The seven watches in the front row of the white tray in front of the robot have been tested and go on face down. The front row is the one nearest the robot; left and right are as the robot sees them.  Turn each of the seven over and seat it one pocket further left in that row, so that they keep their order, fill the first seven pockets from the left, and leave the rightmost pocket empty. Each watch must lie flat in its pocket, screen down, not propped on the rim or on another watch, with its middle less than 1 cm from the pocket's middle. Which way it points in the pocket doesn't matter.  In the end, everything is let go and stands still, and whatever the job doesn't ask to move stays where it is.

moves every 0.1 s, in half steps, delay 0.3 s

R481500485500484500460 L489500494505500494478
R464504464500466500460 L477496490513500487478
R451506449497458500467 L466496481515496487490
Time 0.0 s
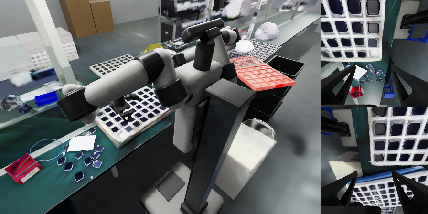C541 R514661471502600497432503573089e589574471 L446660411499600500568501426089e444572333

R449508452498460499487 L467500477513496487500
R468510475500478497500e460494509 L480500487508498493500e515472487
R468510473498478499500e455492508 L477498490508498493500e515474491
R454508471502472501500 L478490498515500491500
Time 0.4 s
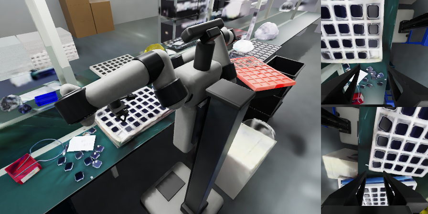C541 R505661463501600498416502553041e583575473 L443659409511599509567499425066e446569328

R457508471502474501500 L474488500514498495500
R463514463500476497500 L473494489509496495500
R460516464500474497500 L479496491510500490500
R457512461500474500500 L476496492509498492500
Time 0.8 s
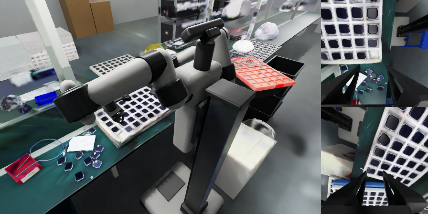C541 R496661455500600498407501537041e574576475 L440659406516598515567500426066e449565325

R458514460501474498500e442506503 L479498488509498492500
R456518463501472496500e436508501 L483498489511498489500
R453512463500472497500 L479498488510498490500
R454514461500472500500 L477496490509498492500
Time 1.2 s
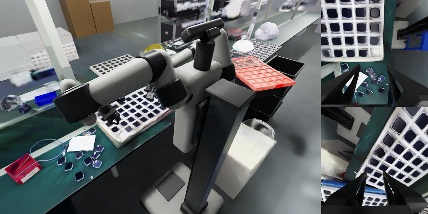C541 R488663448500600499402500521041e564578476 L437659405524595521567500426066e451563323

R451516462501472498500 L482496491510498490500
R457516464501476498500 L483498489509498489500
R455518460500474500500 L484498488509500489500
R452522457500470497500 L483496489511500489500
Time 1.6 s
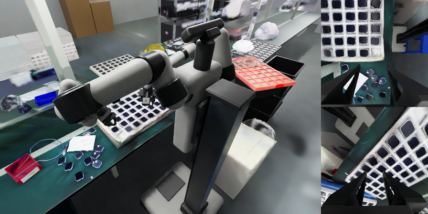C541 R478665439501600499400501500041e553581475 L433658403530591529568501426066e451563322

R460518466500474497500 L485498490509498489500
R458518462500472500500 L483498489509498489500
R454522461501468498500 L485496490511500486500
R467520474500478497500 L486498492507500491500
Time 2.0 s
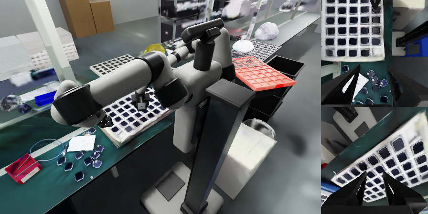C541 R468667431500600500402500480041e542584473 L430658401537586535568501427066e451563321

R466518469498474499500 L488500493509500489500
R461526469500466500500 L487496495514502485500
R459530468501466498500 L480498490514500485500
R463526463500466500500 L486498489512500484500
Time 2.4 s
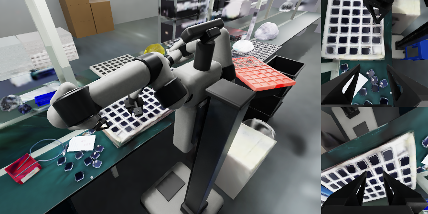C541 R460669424500600500408500460041e533587469 L427658399544580541568500427066e450565322

R470526474500472500500 L489498494515500484500
R476528482500478500500 L488498496515500484500
R484530488501484498500 L491500495512500484500
R489530491498488499500 L491498498514500485500
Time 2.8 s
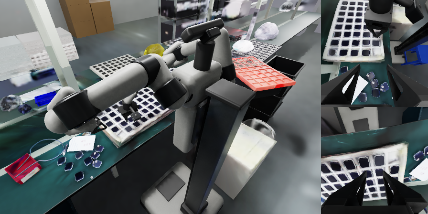C541 R453674418500600501421500439041e525590465 L423657396552571549568500427066e448569323

R497522495498494499500 L497498500509500492500
R502522501 L497500500505500494500
R500522503 L497498500505502494500
R503526502 L496498502507500495500
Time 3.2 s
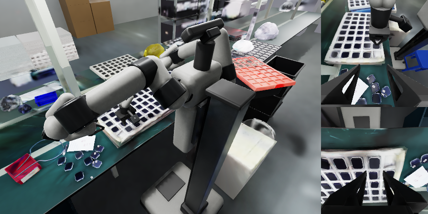C541 R450678416500600501427500432041e522593462 L421657395557562554569500428066e446573324

R506520502
R504518501
R503520502 L498496503502502497500
R503522502 L498496503505502497500
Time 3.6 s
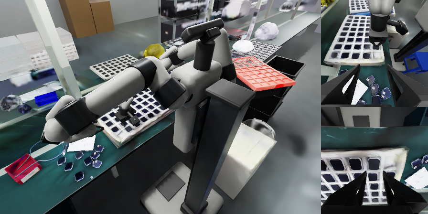C541 R450680416500600501426500432041e521594461 L421657395559558555569499427066e446575324

R506520502
R504518501
R504518501
R503516502
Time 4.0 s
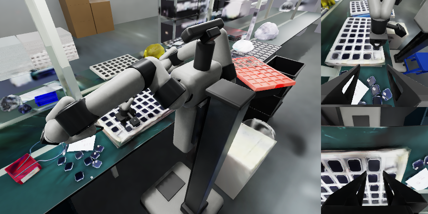C541 R450682416499600501426500432041e521595461 L421657395561557556568500427066e446576324

R506512502
R504510501
R504510501
R504510501
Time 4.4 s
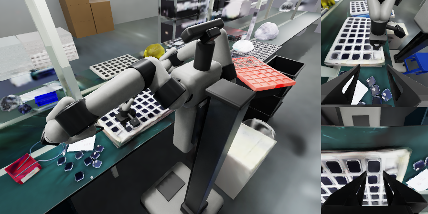C541 R450683416499600501426500432041e521596461 L421656395561556556568500427066e445576325

R503508502
R502504501
hold
hold
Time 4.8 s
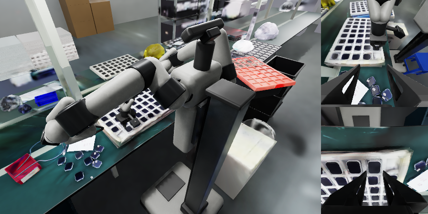C541 R450683416500600501426501432041e521596460 L421656395561556556568500427066e445576325

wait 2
R502508501
R503516500
R503522500
R501524498
R500522500
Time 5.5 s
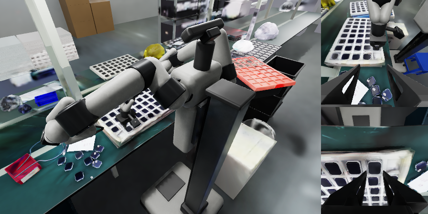C541 R450685417500600501426501432041e521597460 L421656395561556556568500427066e445576325

R501520498
R501514498
R503510500
R502506501500502500460
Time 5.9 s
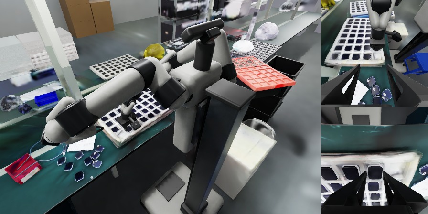C541 R450690417500600501426500432041e521599459 L421656395561556556568500427066e445576325

R502504501500502500460
R500500503500502500464
R498496503500502500464
R498482503500500500464
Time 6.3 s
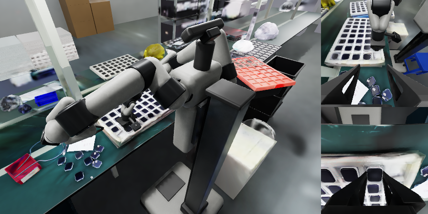C541 R450690416500600501426500432037e520600459 L421656395561556556568500427066e445576325

R498468503
R497452498487500513490 L502492501505500494500
R495440493476500527490 L505486504511500486500
R497440495471500531490 L508488509514500485500
R501442496472498529490 L516492512514500485500
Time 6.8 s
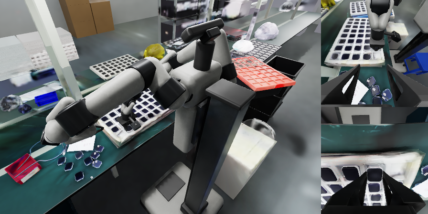C541 R450687417498600498426497433037e523598461 L421656395562554557568500427066e445577325

R497438495473496532490 L522492517514500483500
R498440493473496532490 L522492520514500483500
R498442496473498532490 L526494523514500485500
R499440494470498532490 L527494524514500485500
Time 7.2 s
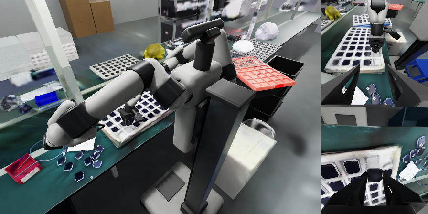C541 R449678418477595478429468437037e534595468 L424653398567540562568500427066e445580325

R498442493470498532490 L530494526515500484500
R501448493471498531490 L535496530515502484500
R500448490471496531490 L536498528514502483500
R499448489473496532490 L535498527514502483500
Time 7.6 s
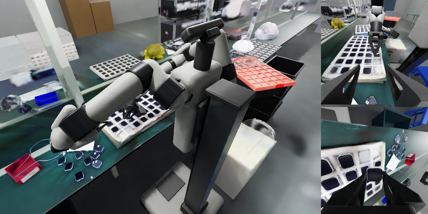C541 R448668420457582462439442445037e544594473 L427651402570527567569501428066e444584326

R497450490471498533490 L533498526512500484500
R498452486470498532490 L533500526512500484500
R497458488471498531490 L530500523510500487500
R497460490471496531490 L530502521509502489500
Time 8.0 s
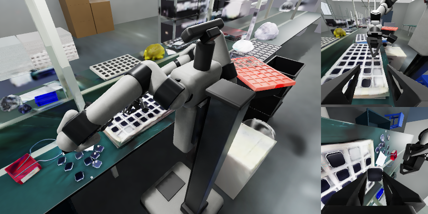C541 R448661422441562448455421458037e551597474 L433650408572512568569500427066e444589327

R495468496471498531490 L525500520506502492500
R494480508472502529490 L522502517505500494500
R495488506475502526490 L522502517
R494486501480500522490e515566481 L522504517
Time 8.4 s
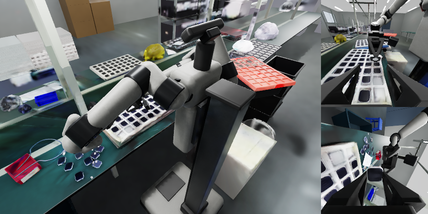C541 R447653419432534435476406476037e554604473 L438650413573503568568500427066e444593328

R493488499486500515490e518562481 L517502514
R499492492487500510490 L514502511
R501488486489498511490 L511502511
R494480495491500511490e509538482 L511500511
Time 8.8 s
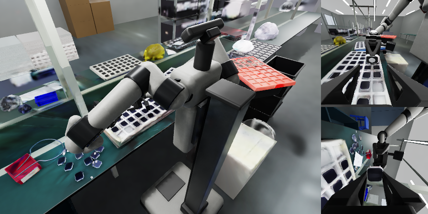C541 R446652423427515434490401489037e556613471 L442650415573500568568500427066e444595329

R492486504494502508490e513544480 L510500510
R499494494496500505490 L507500508
R504486482495496506490 L507502508
R497476488495498509490 L510502510
